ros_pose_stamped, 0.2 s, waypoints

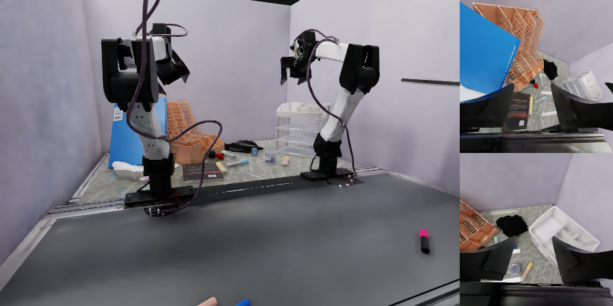R 339 -337 375, 94 -13 -30, -14 -99 2, 87. L 282 226 346, 94 -17 -28, 0 -86 52, 87. Camera -677 316 307, 92 -31 -24, -32 -95 0
right_pose: {position: {x: 0.3389, y: -0.3374, z: 0.3752}, orientation: {x: 0.806, y: -0.050, z: 0.588, w: 0.047}}
right_gripper: {position: 0.0868}
left_pose: {position: {x: 0.2816, y: 0.2262, z: 0.3464}, orientation: {x: 0.786, y: 0.156, z: 0.557, w: 0.218}}
left_gripper: {position: 0.0868}

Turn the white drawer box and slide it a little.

right_pose: {position: {x: 0.3364, y: -0.3432, z: 0.3647}, orientation: {x: 0.812, y: -0.090, z: 0.574, w: 0.065}}
